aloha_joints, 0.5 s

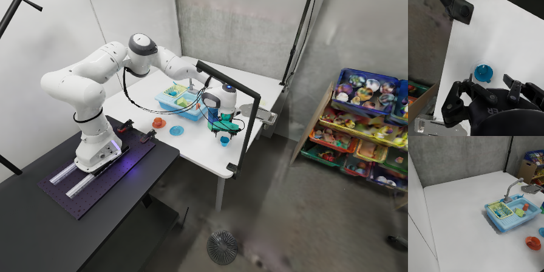R joints 8 80 -62 -97 82 119 -102, 451 -442 59, 0 1 -100, -33 95 1, 87. Camera -265 -733 848, 60 36 -71, 51 -86 -1
[0.145, 1.405, -1.079, -1.686, 1.435, 2.071, -1.788, 0.99]

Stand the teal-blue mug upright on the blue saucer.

[0.087, 1.428, -1.024, -1.624, 1.427, 2.125, -1.778, 1.00]
